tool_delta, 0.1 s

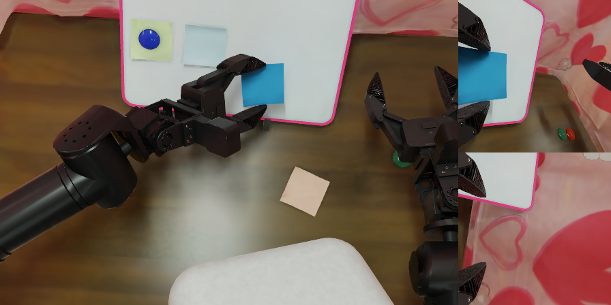R 289 899 301, -9 30 95, 100 -2 10, 92. L 62 971 290, 75 50 43, 5 60 -80, 72. Camera 1122, 0 99 17, 100 0 0

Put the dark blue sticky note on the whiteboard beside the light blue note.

L487479515499502509494
